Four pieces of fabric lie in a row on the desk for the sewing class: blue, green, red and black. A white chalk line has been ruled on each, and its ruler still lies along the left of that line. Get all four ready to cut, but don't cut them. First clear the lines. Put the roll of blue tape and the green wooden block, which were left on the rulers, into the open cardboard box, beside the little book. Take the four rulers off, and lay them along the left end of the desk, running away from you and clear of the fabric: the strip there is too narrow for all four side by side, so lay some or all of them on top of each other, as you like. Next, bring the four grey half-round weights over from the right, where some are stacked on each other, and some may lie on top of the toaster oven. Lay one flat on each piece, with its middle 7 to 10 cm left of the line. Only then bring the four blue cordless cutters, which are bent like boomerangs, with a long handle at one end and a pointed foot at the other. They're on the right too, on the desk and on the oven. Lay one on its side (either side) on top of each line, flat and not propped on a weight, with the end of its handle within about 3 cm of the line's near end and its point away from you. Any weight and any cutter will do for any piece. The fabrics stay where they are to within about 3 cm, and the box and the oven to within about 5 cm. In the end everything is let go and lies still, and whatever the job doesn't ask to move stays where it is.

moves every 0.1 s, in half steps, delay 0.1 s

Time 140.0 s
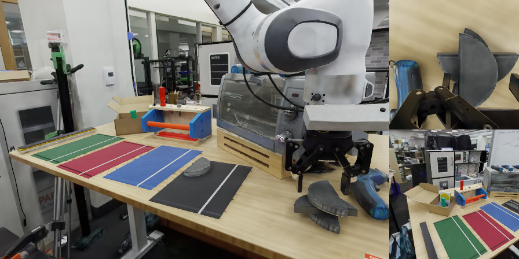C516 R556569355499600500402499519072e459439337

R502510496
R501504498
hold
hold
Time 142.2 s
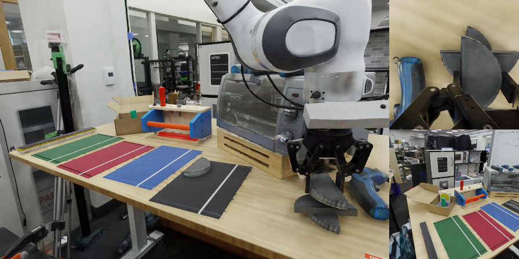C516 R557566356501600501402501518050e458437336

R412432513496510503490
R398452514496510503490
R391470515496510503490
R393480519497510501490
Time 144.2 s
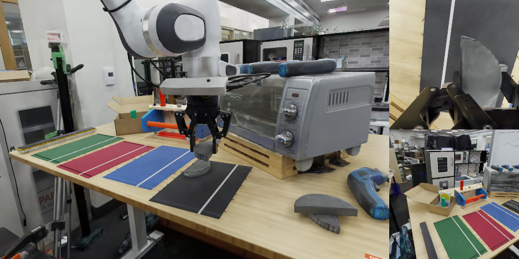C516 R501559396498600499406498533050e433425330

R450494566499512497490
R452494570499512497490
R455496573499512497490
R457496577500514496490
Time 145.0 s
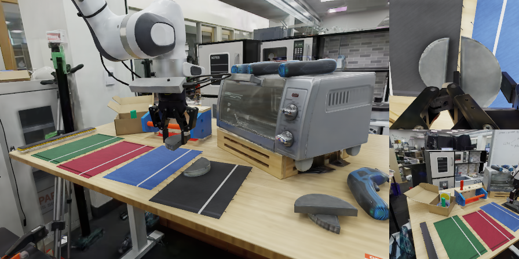C516 R482559416499600500408499540050e430426335

R461504583497512496490
R460504585497512496490
R460508585496512498490
R459512582496512498490
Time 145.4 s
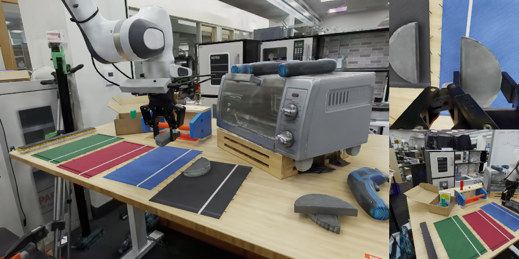C516 R474560427499600501409499542050e429427341

R460524581496510498490
R463532575496510498490
R477526556496510498490
R487534545498510499490
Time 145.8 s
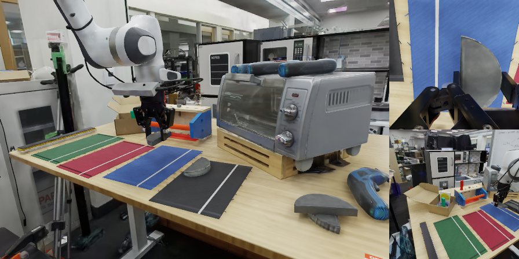C516 R466564437499600501410499544050e428431347

R497538537498510499490
R500540534499510497490
R500534530499508497490
R502530526501508498490
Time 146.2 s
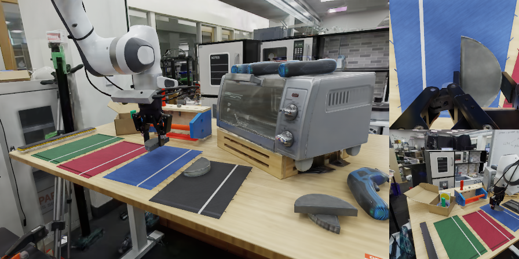C516 R463570440500600500411500546050e428434352

R502524522501506498490
R506520519500506500490
R505518516500506500490
R507512517500506500490
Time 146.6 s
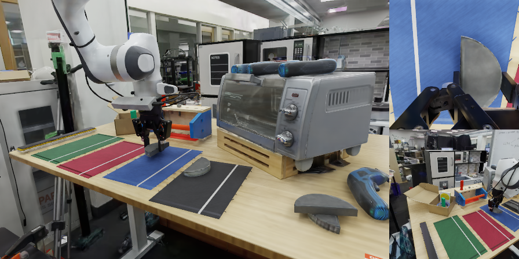C516 R463574441500600500411500546050e429436355

R507512517
R507512517
R505512516
R506510514
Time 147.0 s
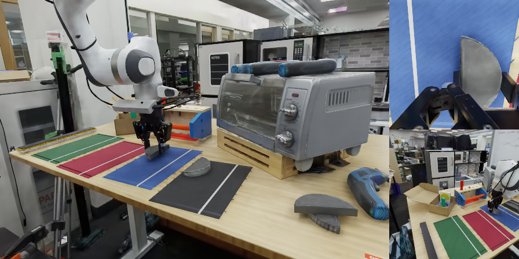C516 R463576441499600500412499547050e429437357

R506506514
R506502514
R508500515
R506498514
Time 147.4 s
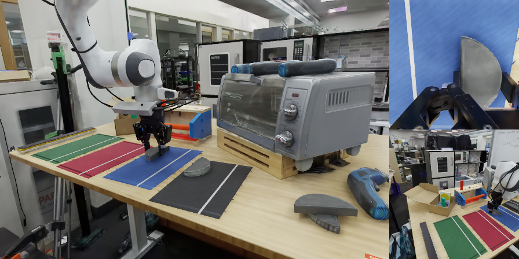C516 R463577442499600500412499547050e429438357

R507500513
R506500505
hold
hold
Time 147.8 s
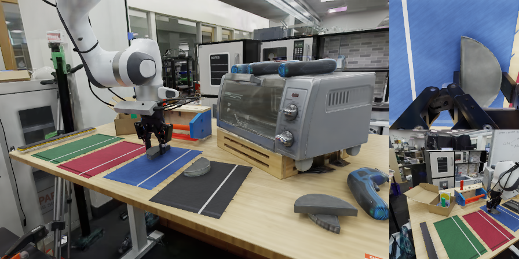C516 R463577444499600501412499548050e430438358

R502500496
R500498496
R497498496
R497498496
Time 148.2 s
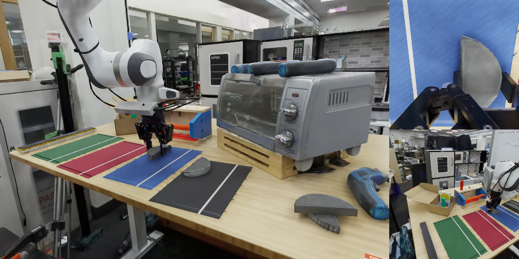C516 R464577444500600501413499549050e430438359

R497498496
R497498496
R499498497
hold
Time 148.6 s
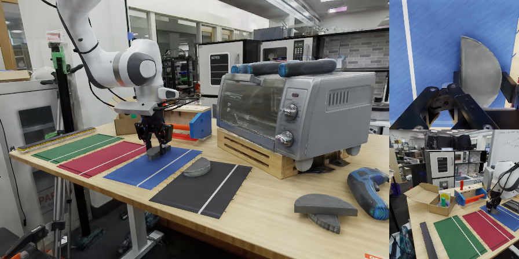C516 R464578444500600500413500549050e429438359

hold
hold
R501498498500500500518
R501498498500500500518
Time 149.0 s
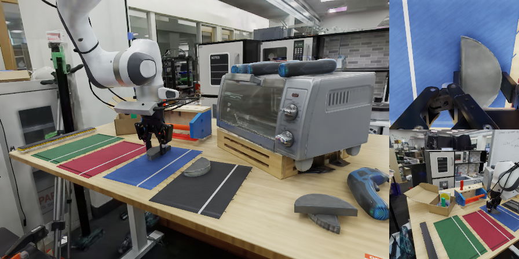C516 R464578443500600500413500549050e429438359

R501498498500500500518
R497500496500500500511
R497506492
R496508491
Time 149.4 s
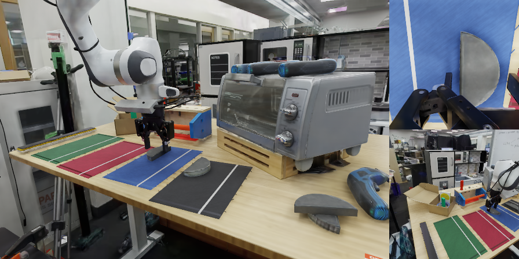C516 R464576444500600501413500549067e429438358

R496508491
R497508492
R497508494
R499506497
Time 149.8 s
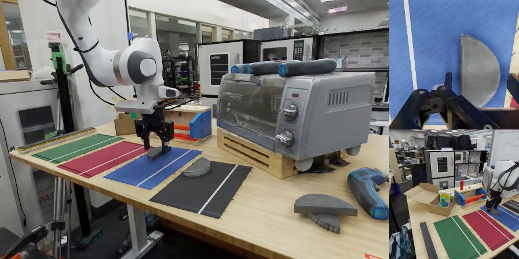C516 R464577443500600500413500549067e429438358

hold
hold
R501472503
R501444503501502498500
R513422489501508498500
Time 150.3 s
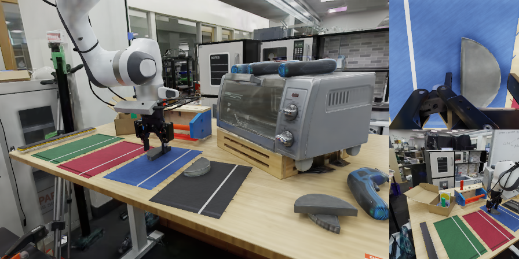C516 R464576443500600500413500549067e429438358

R521410473498512499500
R538420450498516499500
R548438430498518499500
R554462418496518498504
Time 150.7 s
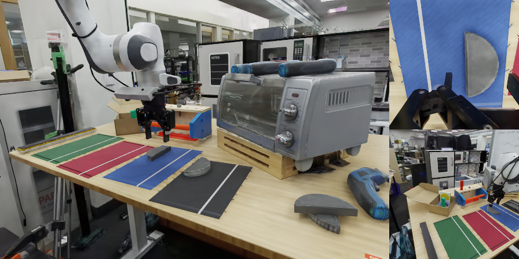C516 R467566441500600501416499554067e428433352

R556478410496520500500
R558488411496520500500
R559490413498522499500
R560490416498522499500
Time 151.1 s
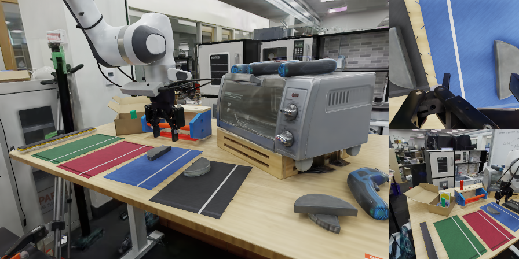C516 R476563430499600500423500563072e429430345

R558490420501524498500
R559490422501524498500
R561490423501526498500
R561492426502526496500
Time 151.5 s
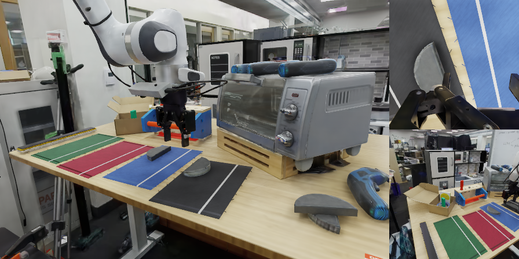C516 R484563418499600498431500573072e431428341

R563492427502526496500
R563492427504528497500
R563492427504528497500
R563490427504528497500
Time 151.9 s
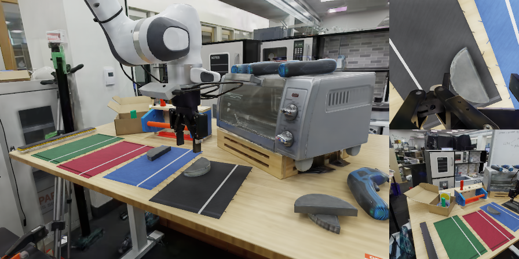C516 R494563407498600498442501582072e432427337

R560490428504528497500
R561490431504528497500
R560492432504530497500
R562492433504530497500
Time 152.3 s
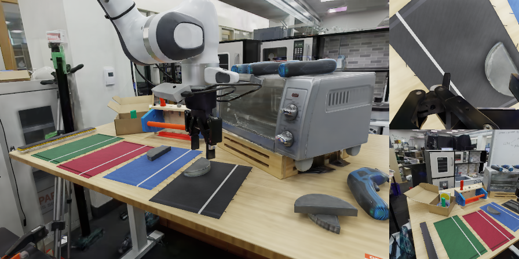C516 R503563395498600498455501589072e434426333

R562492433504530497500
R564494434504530497500
R564494434504528497500
R564496434504528497500
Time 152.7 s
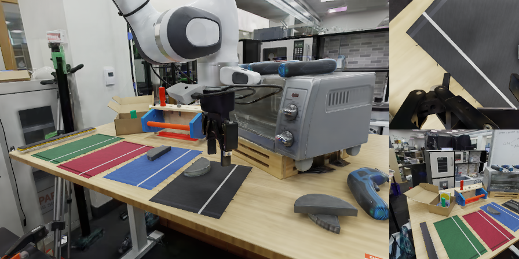C516 R512562384498600498469501595072e436426331

R567496433502528496500
R570498435502528496500
R572500436502528496500
R577502439502528496500
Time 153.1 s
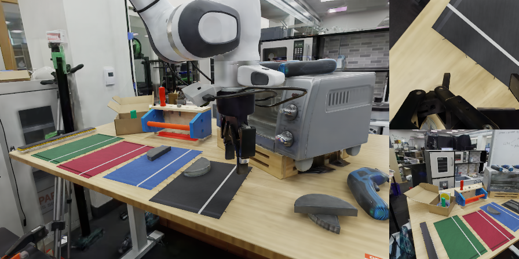C516 R520562373498600499483501599072e438426329

R583504440500526496500
R591504444500526496500
R595506448499524497500
R601506454499522497500
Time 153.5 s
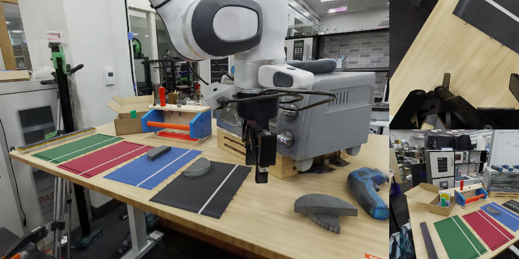C516 R529562363499600501498499600072e441426329

R604506457496520498500
R580506472496512500500
R576506484497510501500
R572504492499508502500
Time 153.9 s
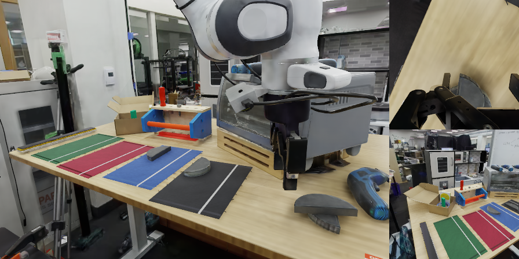C516 R540562357501600501509499600072e446429331

R571504494499508502500
R557504494
R553506494498504504500
R547508497
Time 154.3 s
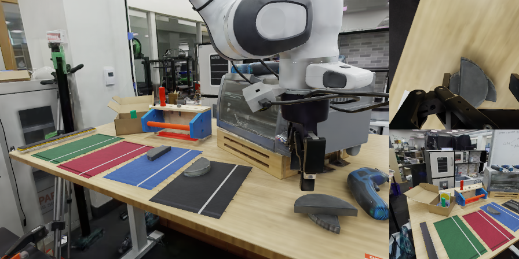C516 R547562356502600501514499599072e449431334

R546508499498502504500
R541510499
R539510498
R537510499499500502500
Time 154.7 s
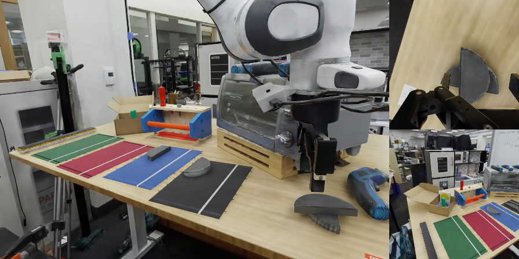C516 R551562355501600500517500599072e452434336

R537510499501502503500
R533508502
R529506501
R521506502
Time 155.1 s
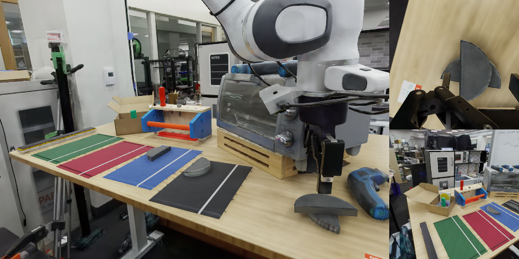C516 R554563355502600500518500598072e454435337

R518506505
R513504505
R513504505
R512504502
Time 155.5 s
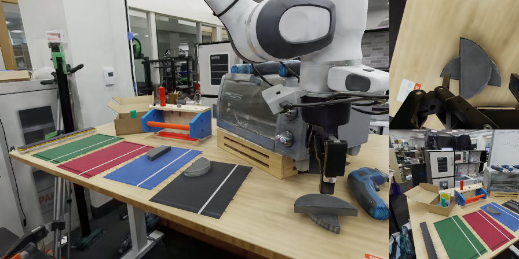C516 R555563355501600500519500598072e455436338

R511504501
R506502501
R502502501
hold
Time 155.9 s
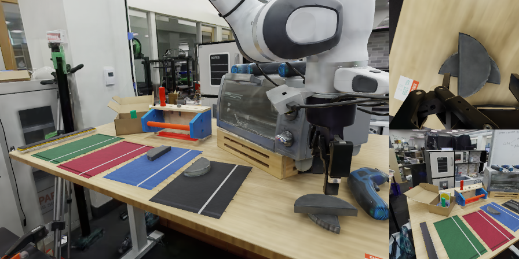C516 R557564355500600500518500598072e456437338

hold
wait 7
R499514497500504500500
R500528496
R500538491498506499500
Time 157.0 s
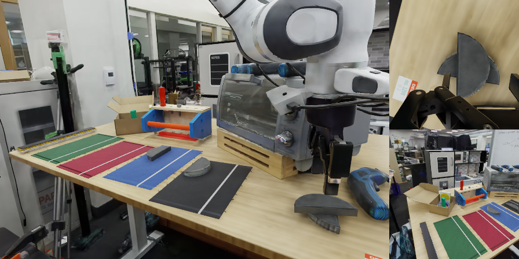C516 R557564356500600500518500598072e457438339

R503542490498506499500
R505540494
R509536496
R510530498
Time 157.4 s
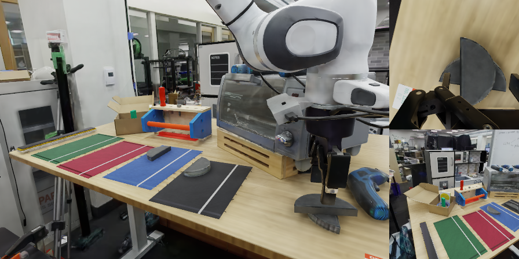C516 R556568355498600500520500598072e458439340

R510528498
R510524498
R510522498
R510522498
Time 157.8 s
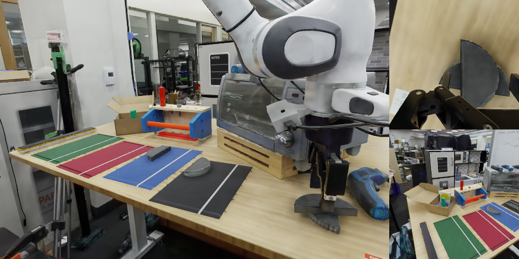C516 R556572355498600500521500598072e459441341

R512518499
R512514499
R513510498
R513508498
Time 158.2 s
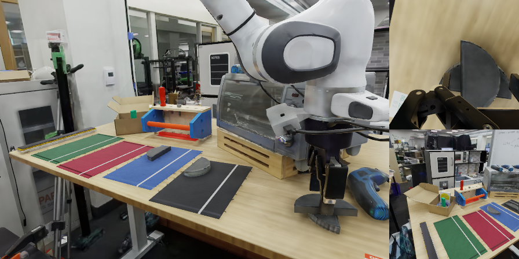C516 R556573355498600500521500598072e460441341

R513508498
R508508497
R504506500
R502504501
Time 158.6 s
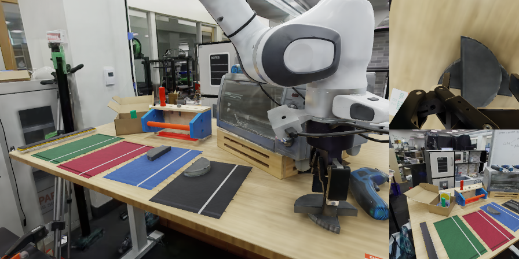C516 R557574354500600500521500598072e460442341

hold
hold
hold
hold
R498498499500500500460
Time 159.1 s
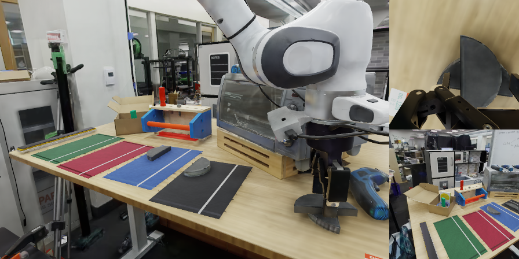C516 R557575355500600500521500598072e461442342

R498498499500500500460
R498498499500500500460
R498498499500500500460
R498498499500500500460
